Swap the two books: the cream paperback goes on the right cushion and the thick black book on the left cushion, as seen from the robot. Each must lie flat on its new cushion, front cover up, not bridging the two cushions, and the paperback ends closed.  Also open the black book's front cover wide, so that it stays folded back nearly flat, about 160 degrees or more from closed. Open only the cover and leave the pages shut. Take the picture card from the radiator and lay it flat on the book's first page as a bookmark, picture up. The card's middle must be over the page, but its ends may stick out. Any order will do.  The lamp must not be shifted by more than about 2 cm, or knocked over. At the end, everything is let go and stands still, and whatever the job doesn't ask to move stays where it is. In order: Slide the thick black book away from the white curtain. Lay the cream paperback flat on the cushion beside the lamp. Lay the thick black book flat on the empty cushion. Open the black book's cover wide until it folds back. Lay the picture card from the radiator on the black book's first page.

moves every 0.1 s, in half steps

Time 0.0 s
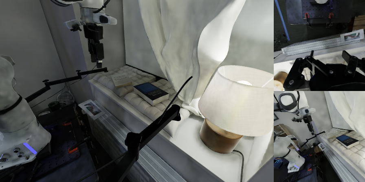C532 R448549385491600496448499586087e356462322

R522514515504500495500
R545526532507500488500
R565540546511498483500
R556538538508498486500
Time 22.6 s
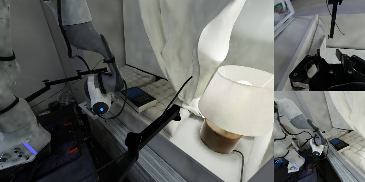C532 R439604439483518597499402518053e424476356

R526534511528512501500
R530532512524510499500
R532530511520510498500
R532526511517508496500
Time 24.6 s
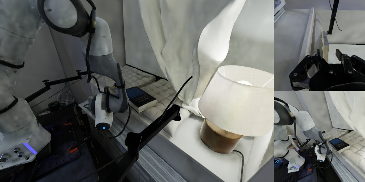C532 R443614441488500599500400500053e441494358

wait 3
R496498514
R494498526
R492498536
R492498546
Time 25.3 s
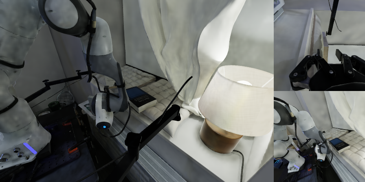C532 R442613443487499599500400499053e441494359

R493502549
R495506550496504500500
R495510550496506500500
R497512549493506501500
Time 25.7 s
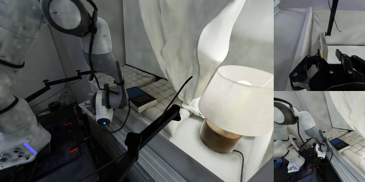C532 R441612449487497599500400497053e440495362

R498512536494504500500
R499512534494504500500
R500512530494504500500
R500514530494504500500
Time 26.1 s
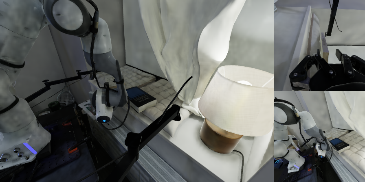C532 R440611453488497599500400497053e440495363

R498514525493504501500
R498514525491504501500
R498514525491504501500
R499512528494504500500
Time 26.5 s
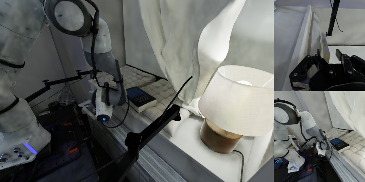C532 R440612456488497599500400497053e440495364

R499510530494504500500
R499512523494504500500
R499514517494504500500
R501514513494504500500
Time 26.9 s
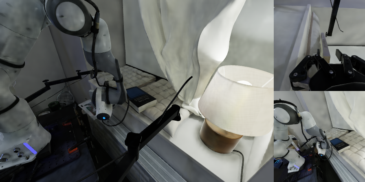C532 R439611458488497599500400497053e439495365

R502514510494504500500
R502514510494504500500
R501512509494504500460
R499510508494502500460
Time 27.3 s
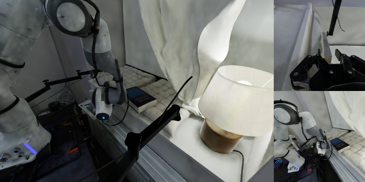C532 R440613458490499599500400499045e439495366

R497506507496500500460
R498502504497500501460
R502500501498500499470
R503496499500500500477
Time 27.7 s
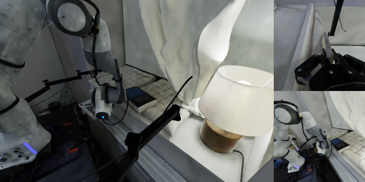C532 R440613459490500599500400500023e439495366

R503496499500500500477
R503496499500500500477
R503496499
R503496499
R503496499
R503496499
R503496499
R503496499
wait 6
R504470486
R509442478
R512414466
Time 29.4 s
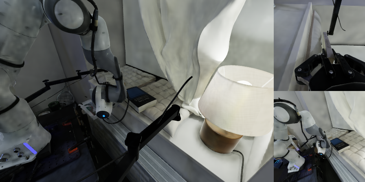C532 R441610459490500600500400500022e437492365

R513394458
R513382449
R510378444501500498490
R517394433501506498490
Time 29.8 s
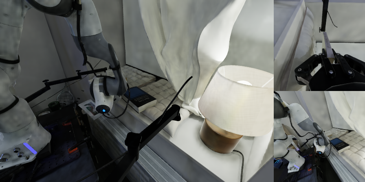C532 R446597453492501600500400501022e429481359

R524412426501512498490
R515440437501510498490
R525460435502514501490
R535474432504520500490
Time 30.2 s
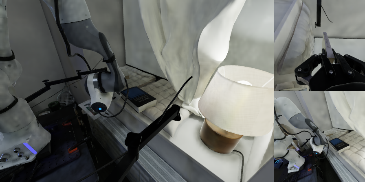C532 R451589444499502600500400502022e422473353

R544480430504524500490
R555482425507528499490
R557478424507530499490
R560476423508532497490
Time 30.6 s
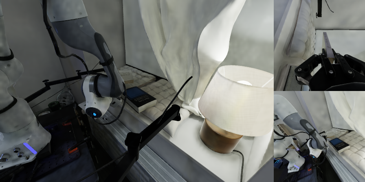C532 R460590433513504599502400504022e420472350

R543474442509524495490
R543472442509524493490
R547474439509526493490
R554476432508530492490
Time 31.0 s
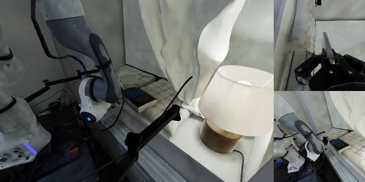C532 R468590424526504597504400504022e420471347

R543476442508524492490
R544476440508524490490
R548476437506526490490
R555476430506530490490
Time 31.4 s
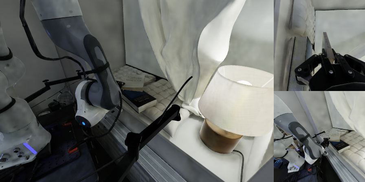C532 R476590415538504592504400503022e420470344

R543478442506524490490
R544476440506526490490
R548478437506526492490
R555478430504530491490
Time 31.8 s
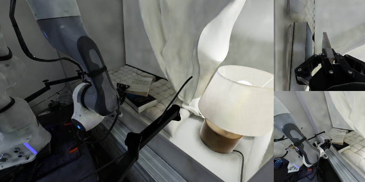C532 R484590406550504587504400502022e420470342

R542478441504524491490
R545478439504524491490
R548478436504526491490
R556478428504530491490
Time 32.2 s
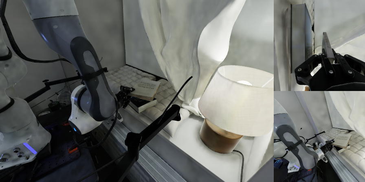C532 R491589397561504579504400502022e419470340

R543480442504524491490
R546480441502524490490
R550480436502526490490
R560480428502528490490
